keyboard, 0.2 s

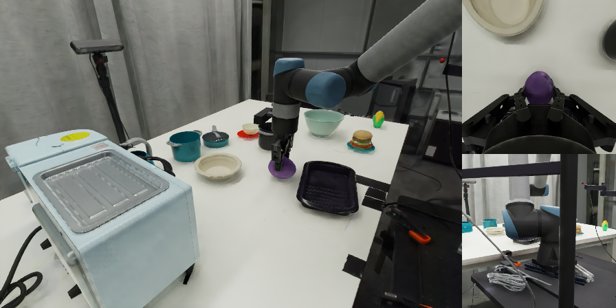R 149 378 665, 0 100 0, 51 0 86, 55. Camera 435, -1 46 89, 100 3 0

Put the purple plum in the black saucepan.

> d1 r30 w16 x40
